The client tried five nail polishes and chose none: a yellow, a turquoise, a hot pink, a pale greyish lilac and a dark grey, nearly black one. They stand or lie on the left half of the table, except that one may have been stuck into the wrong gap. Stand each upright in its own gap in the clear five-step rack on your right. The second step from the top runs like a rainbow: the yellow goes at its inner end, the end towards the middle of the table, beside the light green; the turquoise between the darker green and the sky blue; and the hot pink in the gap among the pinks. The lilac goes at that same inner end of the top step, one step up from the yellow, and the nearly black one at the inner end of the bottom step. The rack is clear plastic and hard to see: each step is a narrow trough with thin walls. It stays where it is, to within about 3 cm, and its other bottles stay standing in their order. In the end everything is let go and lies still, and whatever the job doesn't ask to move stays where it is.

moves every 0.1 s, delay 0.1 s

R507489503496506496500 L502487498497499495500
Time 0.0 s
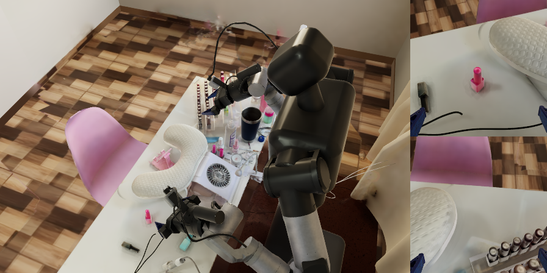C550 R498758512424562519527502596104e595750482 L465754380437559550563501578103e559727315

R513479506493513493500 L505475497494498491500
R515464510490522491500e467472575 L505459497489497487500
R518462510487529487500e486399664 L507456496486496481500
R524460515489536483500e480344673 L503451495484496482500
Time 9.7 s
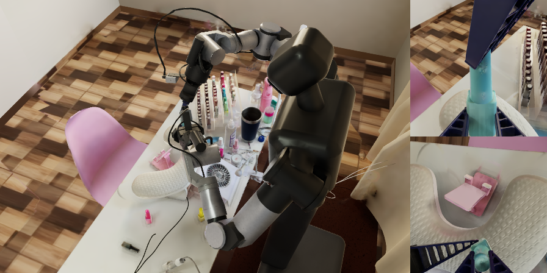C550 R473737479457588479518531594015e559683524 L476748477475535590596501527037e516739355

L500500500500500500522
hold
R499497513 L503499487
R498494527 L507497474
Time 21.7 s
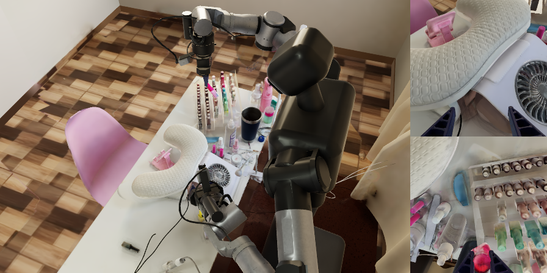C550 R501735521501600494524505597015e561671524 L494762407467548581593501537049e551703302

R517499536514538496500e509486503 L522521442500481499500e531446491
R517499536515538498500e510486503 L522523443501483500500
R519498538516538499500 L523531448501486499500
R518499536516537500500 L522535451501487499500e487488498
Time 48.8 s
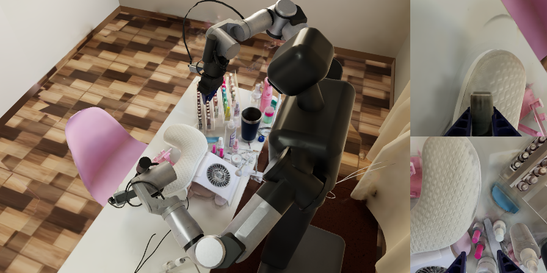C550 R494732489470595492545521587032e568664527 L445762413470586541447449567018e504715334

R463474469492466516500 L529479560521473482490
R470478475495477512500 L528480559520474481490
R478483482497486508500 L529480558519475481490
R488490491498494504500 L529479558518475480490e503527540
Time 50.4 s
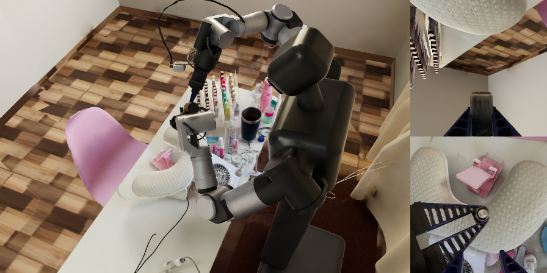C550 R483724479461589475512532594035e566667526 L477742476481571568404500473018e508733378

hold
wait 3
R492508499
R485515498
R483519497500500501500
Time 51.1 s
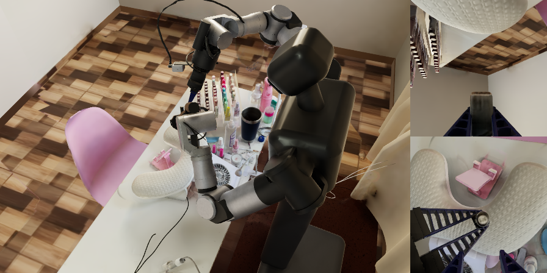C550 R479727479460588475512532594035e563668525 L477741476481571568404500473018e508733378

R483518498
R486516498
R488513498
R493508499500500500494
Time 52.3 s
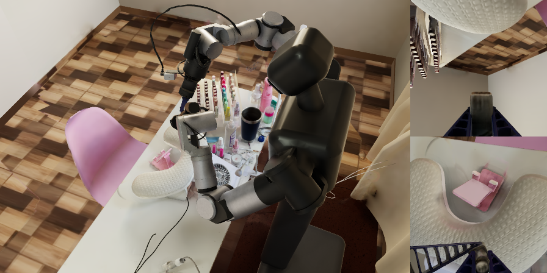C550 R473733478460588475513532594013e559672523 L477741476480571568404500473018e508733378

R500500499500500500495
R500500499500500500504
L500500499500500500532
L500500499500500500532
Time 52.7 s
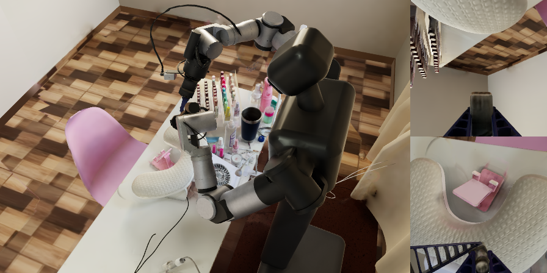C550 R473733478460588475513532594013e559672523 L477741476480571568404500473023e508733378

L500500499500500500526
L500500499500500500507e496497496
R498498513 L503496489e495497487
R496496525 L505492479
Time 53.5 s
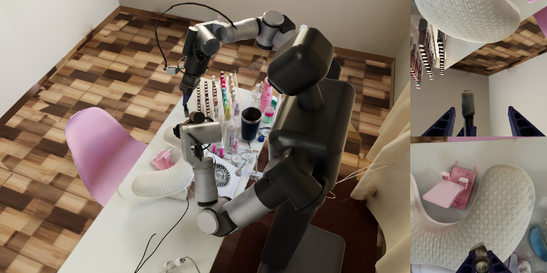C550 R479739495471595492553523582013e559671523 L484738454482571568403500474057e510735359

R523522529507537486500 L514500446500499500513e514499445
R520521526508538488500e490507493 L513500448500499501507e516495443
R520520526510538490500e489510493 L510500461500500501507
R520521523511538492500 L507500473
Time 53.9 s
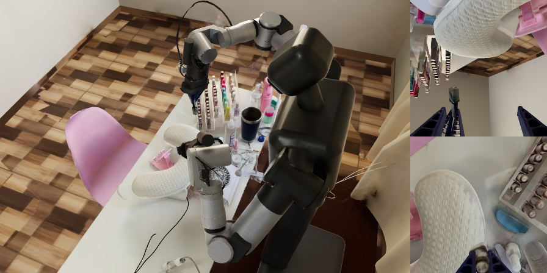C550 R487747505486598513588506547013e556672520 L488738437481571568403500474067e515735344

R518524522513538494500 L503499486
R516526519515537496500 L500500495e499492487
R512532514516535498500 Le496491489
R508537511517534499500 L501501499
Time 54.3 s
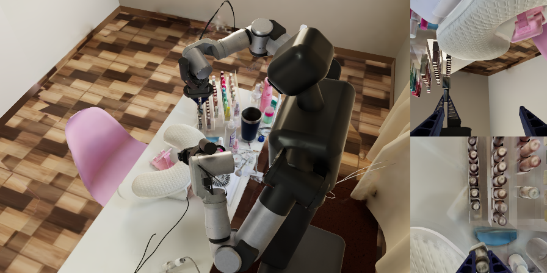C550 R494760514507593537599498488013e548678513 L489738434481570569404499474069e517734338

R506535506513525500500 L501501500
R503528504510517500500
R502515503505508500500
R502505502
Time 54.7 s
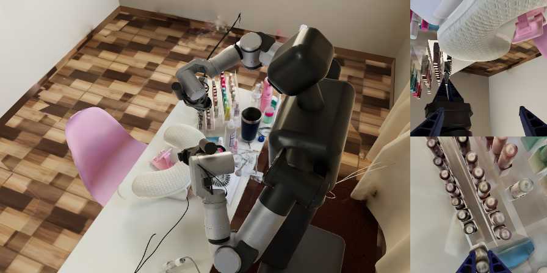C550 R495769514515588545595500468013e543683507 L489738434481570568404499474069e517733338

R501500504
R501500502
R501500502
R501500502
hold
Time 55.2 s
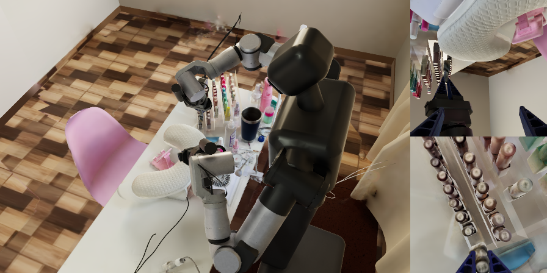C550 R495769515515588545595500468013e542684506 L489738434481570568404499474069e517733337

hold
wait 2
R500512501
R500525502
R501535500
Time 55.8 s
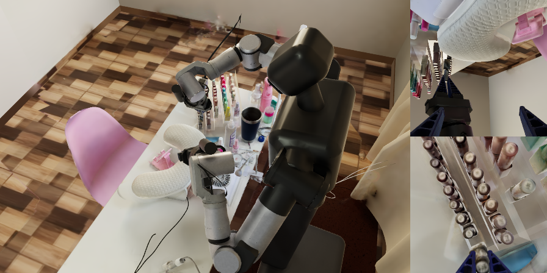C550 R495775515515588545595500468013e542688505 L489738434481570568404499474069e517733337

R501537500
R501534500
R501530501
R500521500
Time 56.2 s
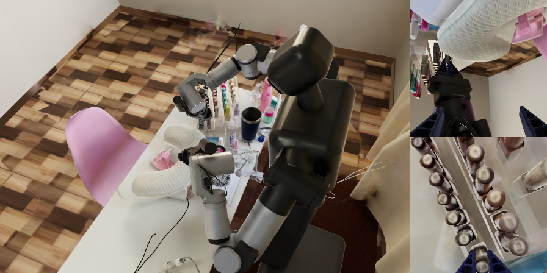C550 R495787515515588545595500468013e541694503 L489738434481570568404499474069e517733337

R500514500
R499506500
R500502500
hold
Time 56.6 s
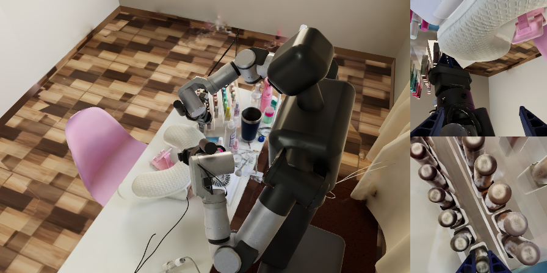C550 R495790515515588545595500467013e541697501 L489738434481570568404499474069e517733337

hold
R499501500500500500514
R499501500500500500508
hold
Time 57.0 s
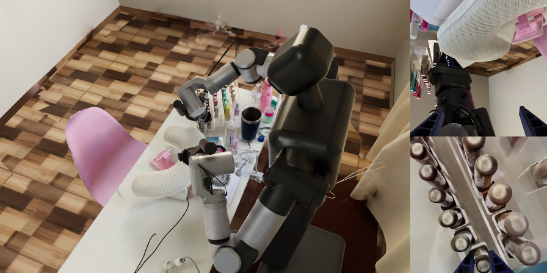C550 R495790516515588545595500467023e541697501 L489738434481570568404499474069e517733337

hold
R500488499
R500475500
R499460500500498501500
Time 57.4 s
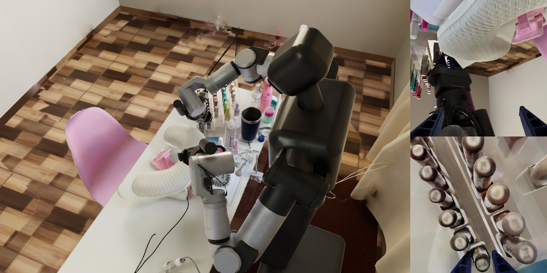C550 R496786516516588546595500468021e542693504 L489738434481570568404499474069e517733337

R500454499499496501500
R501446499498489501500
R502439500498484500500
R508437501498480501500
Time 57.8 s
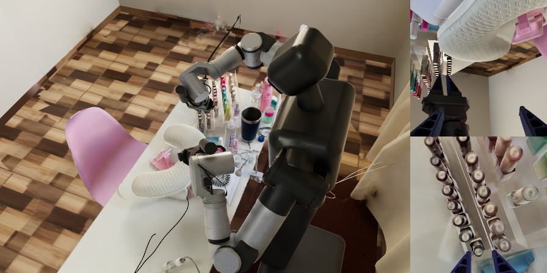C550 R497762516508589546599499484021e549678513 L489738434481570568404499474069e517733337

R512438502498478501500
R522443506499477501533
R527445507500477501533
R533451509501480501540
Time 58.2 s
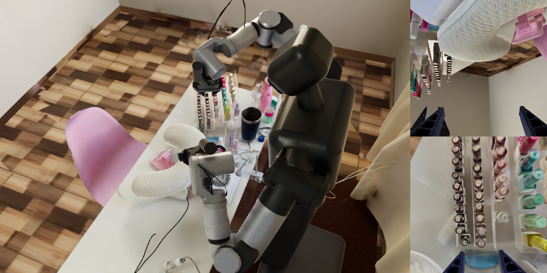C550 R507739519493589545599500516055e564665524 L489738434481570568404499474069e517733337

R534455508501483501532
R528467506501489500533
R518475504501493501520
R508487502500496501509
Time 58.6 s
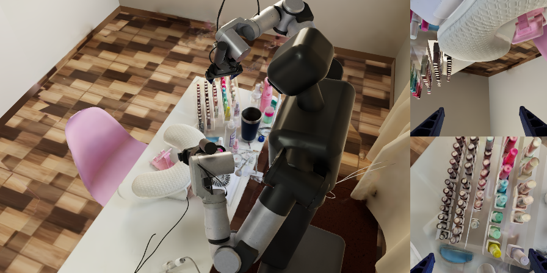C550 R516728522487589544595499530093e576659529 L489738434481570568404499474069e517733337

R502495501
hold
hold
hold
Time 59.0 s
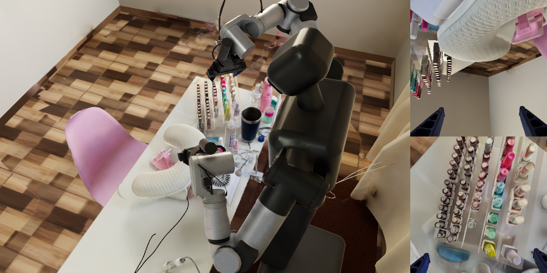C550 R517727522486589544595500531095e579658529 L489738434481570568404499474069e517733337

hold
hold
hold
hold
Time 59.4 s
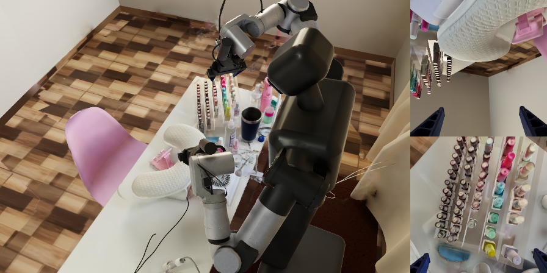C550 R517727522486589544595500531095e579658529 L489738434481570568404499474069e517733337

hold
hold
hold
hold
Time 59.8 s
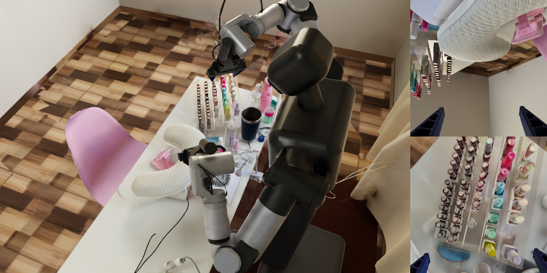C550 R517727522485589544595500531095e579658529 L489738434481570568404499474069e517733337

hold
hold
hold
hold
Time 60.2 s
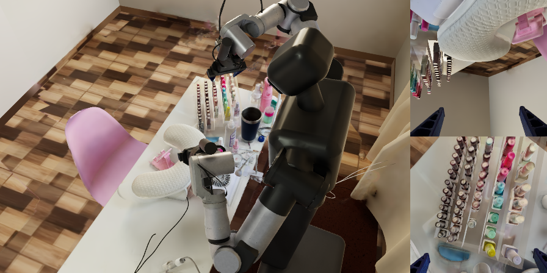C550 R517727522485589544595500531095e579658529 L489738434481570568404499474069e517733337

done
